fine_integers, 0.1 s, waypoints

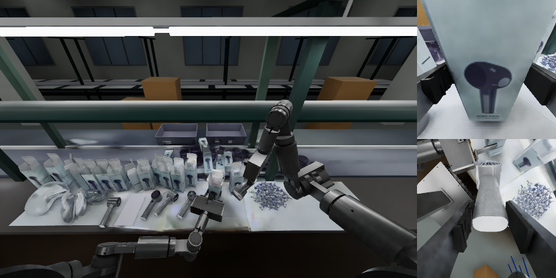R 467 -183 378, 6 7 -100, 80 -60 1, 35. L 589 -33 128, 93 -30 -22, -31 -95 0, 69. Base. Camera 53 -1 860, 84 0 -55, 0 -100 0
46704,-18305,37843,-27783,-13816,-1381,3516,58933,-3336,12777,22814,-3560,18258,6902,0,0,0

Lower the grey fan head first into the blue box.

47400,-17869,38224,-27953,-14054,-838,0,57307,-4176,12851,22604,-4208,17948,6687,-1,-1,4
